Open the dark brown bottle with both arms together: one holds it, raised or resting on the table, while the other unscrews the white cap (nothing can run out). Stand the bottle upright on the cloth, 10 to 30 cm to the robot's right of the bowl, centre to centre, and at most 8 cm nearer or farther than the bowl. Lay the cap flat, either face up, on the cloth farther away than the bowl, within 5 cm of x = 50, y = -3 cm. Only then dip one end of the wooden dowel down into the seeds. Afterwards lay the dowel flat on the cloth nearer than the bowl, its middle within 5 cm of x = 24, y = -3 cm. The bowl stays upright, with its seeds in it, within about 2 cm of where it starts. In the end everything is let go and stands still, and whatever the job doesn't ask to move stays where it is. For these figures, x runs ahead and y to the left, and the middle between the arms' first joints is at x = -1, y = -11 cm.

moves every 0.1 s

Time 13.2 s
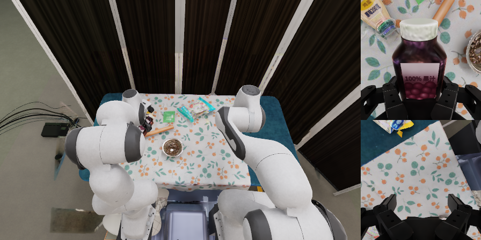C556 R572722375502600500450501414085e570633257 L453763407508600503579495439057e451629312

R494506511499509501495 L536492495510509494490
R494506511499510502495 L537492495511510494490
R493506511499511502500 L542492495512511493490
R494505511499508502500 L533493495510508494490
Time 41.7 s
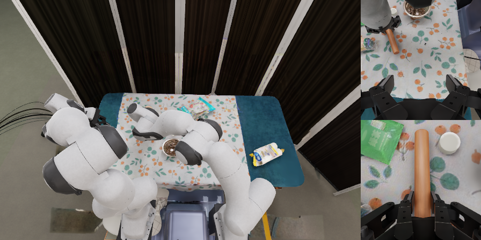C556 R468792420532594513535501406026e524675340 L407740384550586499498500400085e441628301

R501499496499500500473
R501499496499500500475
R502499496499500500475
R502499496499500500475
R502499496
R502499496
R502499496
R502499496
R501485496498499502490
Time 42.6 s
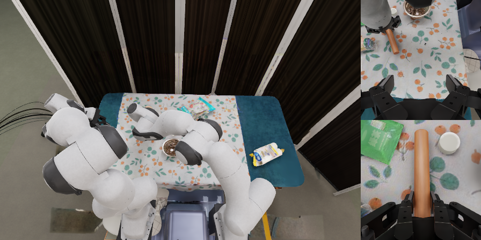C556 R468792420532594513535500406025e525675340 L407740384550586499498500400085e441628301

R501471496496498504490
R500452497492496510490
R499435498487494516490
R501427496484493521490
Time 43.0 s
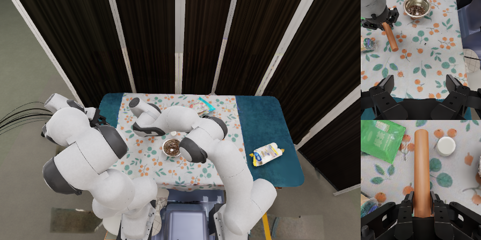C556 R467782419523597507538497408025e530668340 L407740384550586499498500400085e441628301

R505425494483492523490
R510435487483491523490
R512447480483491523490
R515460471483491522490
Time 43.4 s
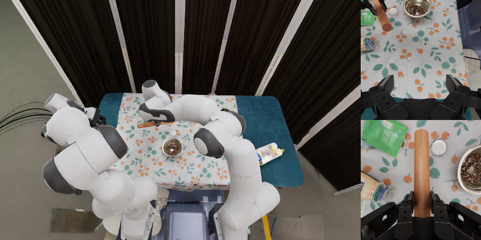C556 R469763417500600492546492412025e543656339 L407740384550586499498500400085e441628301

R517468467483491522490
R520474463484491523490
R522477462484491523490
R525479460485491523490
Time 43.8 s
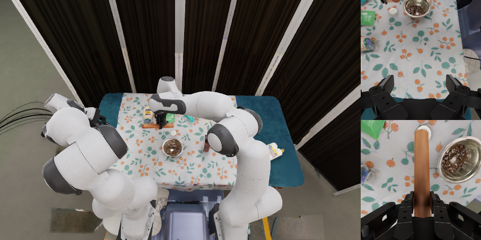C556 R475757407480594474556489418025e555649336 L407740384550586499498500400085e441628301

R526480459485492523490
R527480457485492523490
R527479455484491523490
R527477456484491524490
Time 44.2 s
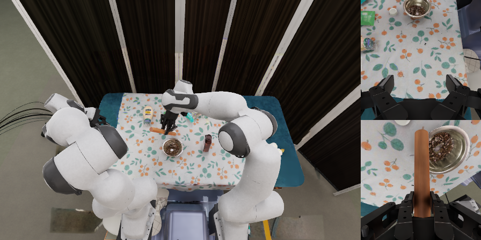C556 R484754395463583458564490424025e563644333 L407740384550586499498500400085e441628301

R525476457484491524490
R522483461484492525490
R519490465484492525490
R510504477487494522490
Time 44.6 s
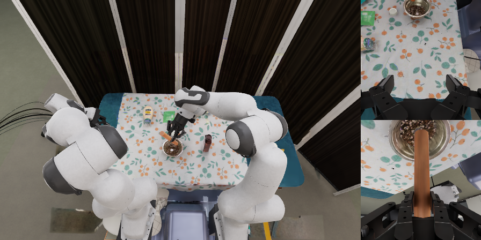C556 R493753382451566443572493431025e569642332 L407740384550586499498500400085e441628301

R501513488490496518490
R492518497492497515490
R487513502494498513490
R486510506495499511490
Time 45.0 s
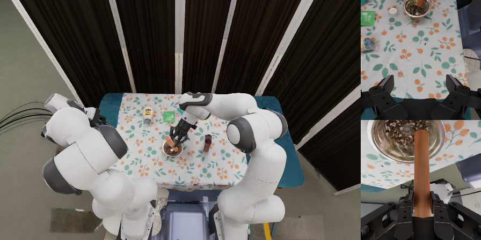C556 R495760377448558437575495434025e571645337 L407740384550586499498500400085e441628301

R487507511497500509490
R488502514499501508490
R489502514499501507490
R489502514500501506490
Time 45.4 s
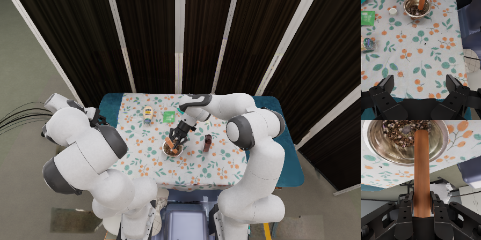C556 R494763377448556435576496435025e572648340 L407740384550586499498500400085e441628301

R490502514500501506490
R490503514500501506490
R490504514500501506490
R490505514500501506490
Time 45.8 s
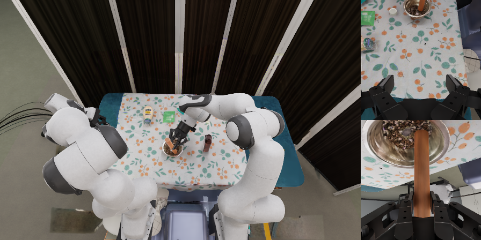C556 R494764377447555435576496435025e572648340 L407740384550586499498500400085e441628301

R490505514500501505490
R491505514500501505490
R491505514500501505490
R491505513500501505490
R491505513500501505490
R491505513500501505490
R491505512500501505490
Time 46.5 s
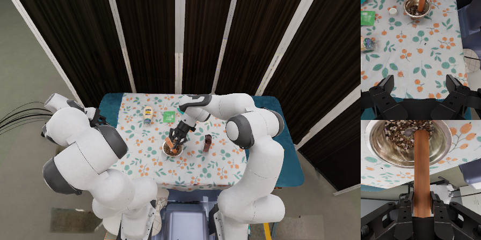C556 R494764377447555436576496435025e572649341 L407740384550586499498500400085e441628301

R492505511500501505490
R493504510500501505490
R493504510500501505490
R493504509500500504490
R493504509500501504490
R493504509500500504490
R493504509500500504490
R494504509500500504490
R494504508500500504490
R494504508500500504490
R494504508500500504490
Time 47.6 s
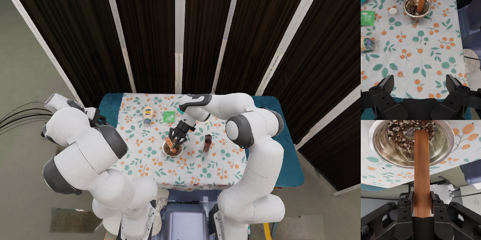C556 R493764378446554436575497434025e572650342 L407740384550586499498500400085e441628301

R494504508500500504490
R495504507500501503490
R495504506500501503490
R496504505
R496504505
R496504505
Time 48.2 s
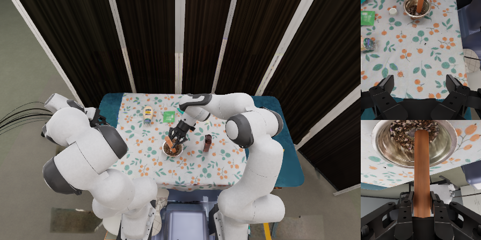C556 R493765379445554436575498434025e572650342 L407740384550586499498500400085e441628301

R496504505
R496504504
R496504504
R497504504
R497504503
R497504503
R497504503
R497504503
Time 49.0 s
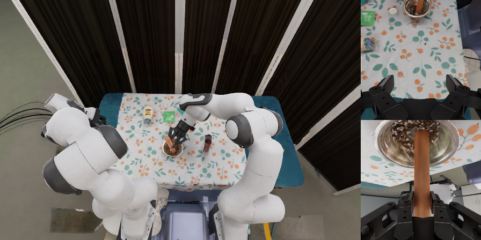C556 R492765380444553436575499434025e572650343 L407740384550586499498500400085e441628301

R498504503
R498504503
R498504503
R498504502
R499504502
R499504502
R499503502
R499503502
R499503502
R499503502
R499503502
R500503502
R500503501
R500503501
R500503501
R500503501
R500503501
R500503501
R500503501
R500503501
R500503501
R500503501
R500503501
R500489501501501498490
R500475501501503495490
R501455500502507491490
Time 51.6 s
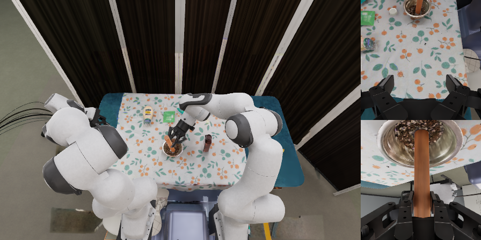C556 R492764381444553437574499433025e572650342 L407740384550586499498500400085e441628301

R501436498503510486490
R501438490505513481490
R503447479505515478490
R504467469505517476490
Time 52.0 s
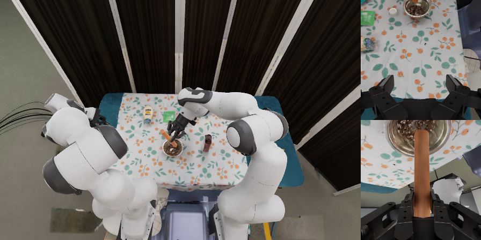C556 R490751382446563444565489425025e570642331 L407740384550586499498500400085e441628301

R506485466506518476490
R507498466505519476490
R508503467505519476490
R508505469505519476490
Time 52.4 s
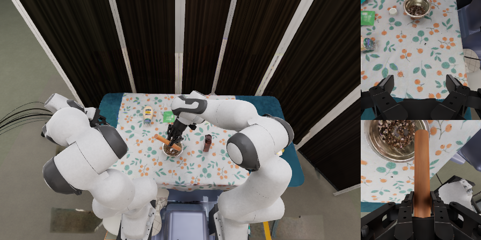C556 R490752375453576455547479414025e566635318 L407740384550586499498500400085e441628301

R509505471506519476490
R510504472506518475490
R512504473507517475490
R513503474507517475490
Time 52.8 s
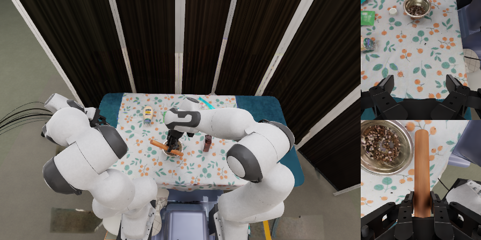C556 R489756368464586464526473407025e564632310 L407740384550586499498500400085e441628301

R513504475507518475490
R513504476507518475490
R513505477508518475490
R513506478508518475490
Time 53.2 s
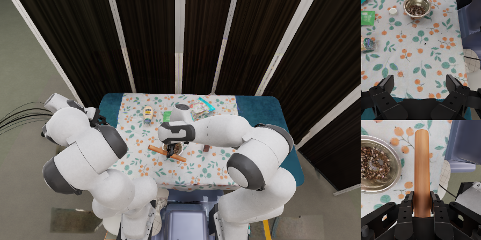C556 R490760362481594471503472404025e562631305 L407740384550586499498500400085e441628301

R513506479508518476490
R513507481508518476490
R512508483508518476490
R511511485508518477490
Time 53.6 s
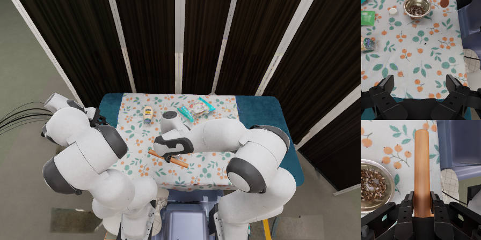C556 R491764356499598478481479404025e560631304 L407740384550586499498500400085e441628301

R509514485507518477490
R508520487505518477490
R507523490504518476490
R504530496503518477490
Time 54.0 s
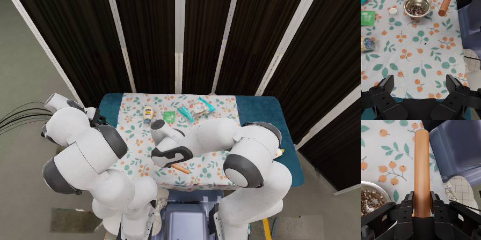C556 R493770351518597483462490408025e557633310 L407740384550586499498500400085e441628301

R502535501503518477490
R501541505502514483490
R501545506501509489490
R502538507501505493490
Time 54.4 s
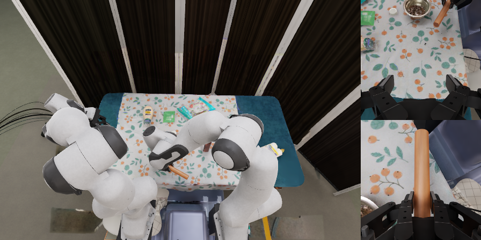C556 R493783350529593479450496413025e551641323 L407740384550586499498500400085e441628301

R502529507502503496490
R500518508503502497490
R499510509504502498490
R499504509505502498490
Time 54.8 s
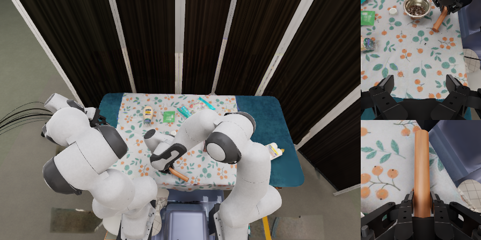C556 R493791350531592477449495414025e548646330 L407740384550586499498500400085e441628301

R499502509505501499490
R500501508505501499490
R500502507505501499490
R500503507504501499490
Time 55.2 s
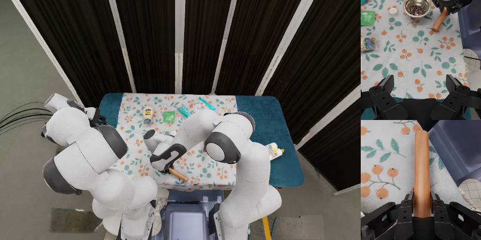C556 R493792350531592478449496414025e548646330 L407740384550586499498500400085e441628301

R500503507504501499490
R500503507504501499525
R500503507504501499525
R500503507504501499525
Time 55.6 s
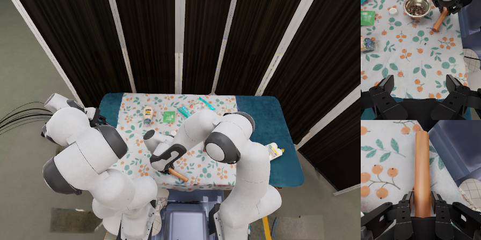C556 R493792350531593478449497414037e548646330 L407740384550586499498500400085e441628301

R501503508504501499519
R502501508504501499507
R502500508503501499500
R501499506
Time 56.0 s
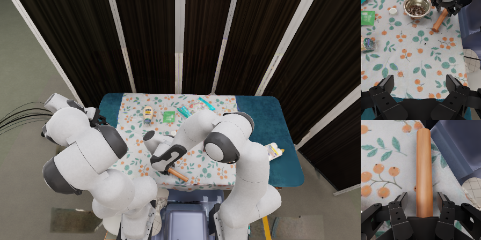C556 R493793351532593480449499414050e547647331 L407740384550586499498500400085e441628301

R500499504
R500499503
R500499504
R500499504
R500499503
R498489505
R496480506
R493463507
R493448506
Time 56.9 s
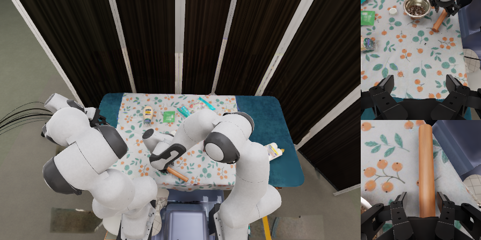C556 R491791354531593481448500415050e548646330 L407740384550586499498500400085e441628301

R494433502
R494424499
R496425497
R498431495
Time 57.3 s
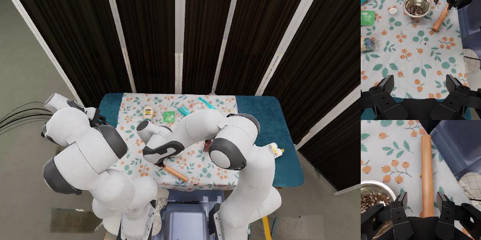C556 R487774358532593483448502415050e550641323 L407740384550586499498500400085e441628301

R502451492
R505469490496499500500
R507483488496500500500
R508489487495500500500
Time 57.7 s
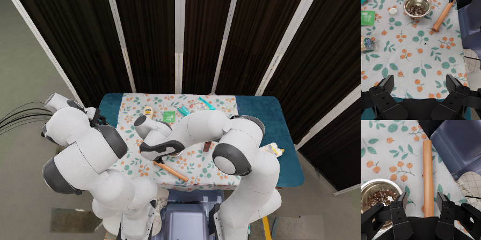C556 R486766359531594485448504415050e551638319 L407740384550586499498500400085e441628301

R508490486495500500500
R507490486495500500500
R507491488497499499500
R506492492
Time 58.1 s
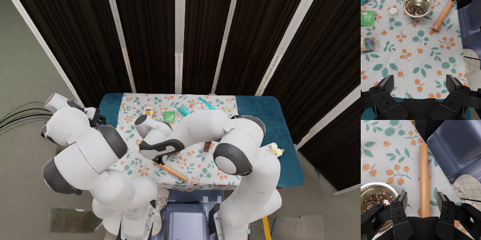C556 R487765356532593480448500415050e552638318 L407740384550586499498500400085e441628301

R505493495
R503496498
R502498500
hold
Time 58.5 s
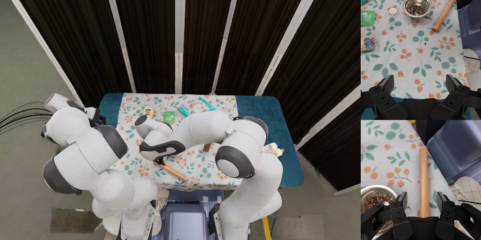C556 R488763355532593481449501414050e553637316 L407740384550586499498500400085e441628301

hold
R499502501
R498502501
R498502501
R498502501
R498502501
R498502501
R498502501
R498502501
R498502501
R498502501
R498502501
R498502501
R498502501
R498501501
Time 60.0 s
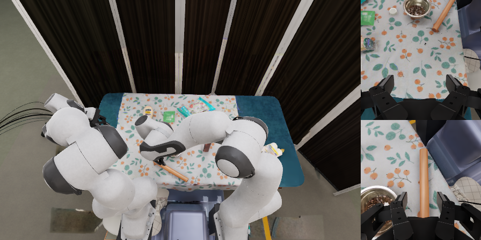C556 R488764355532593481448500414050e553637316 L407740384550586499498500400085e441628301

R498501501
R498500501
hold
hold
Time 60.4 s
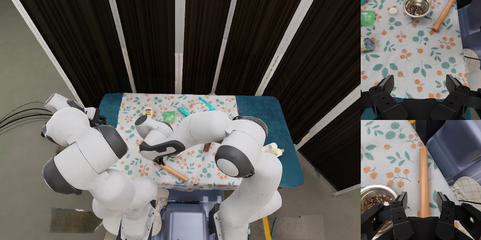C556 R488764355532593481448500414050e553637317 L407740384550586499498500400085e441628301

hold
hold
hold
hold
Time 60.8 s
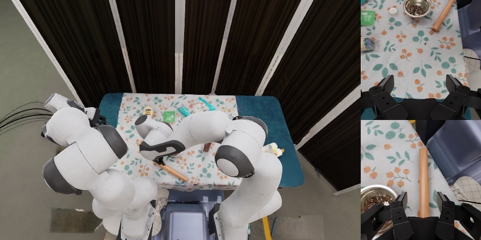C556 R488764356532593481448500414050e553637317 L407740384550586499498500400085e441628301

done
